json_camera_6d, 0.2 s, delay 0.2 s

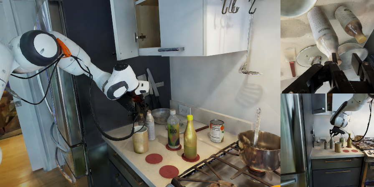R 23 95 1089, 33 65 69, -59 -43 69, 32. Camera 565, -9 -97 -25
{"arm": {"position": [0.023, 0.095, 1.089], "rotation": [-0.740, 0.630, -0.236, -0.587, -0.432, 0.685], "gripper": 0.032}}

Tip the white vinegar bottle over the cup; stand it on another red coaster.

{"arm": {"position": [0.032, 0.116, 1.067], "rotation": [-0.481, 0.744, -0.464, -0.832, -0.222, 0.508], "gripper": 0.088}}
